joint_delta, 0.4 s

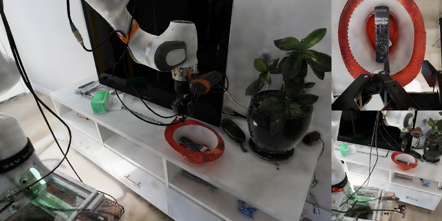R joints -70 25 32 -123 -22 145 -100, 444 -350 215, -2 0 -100, -98 21 2, 50. Camera -173 -640 685, 72 44 -54, 48 -88 -8

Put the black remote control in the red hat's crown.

R500499501497501510498499
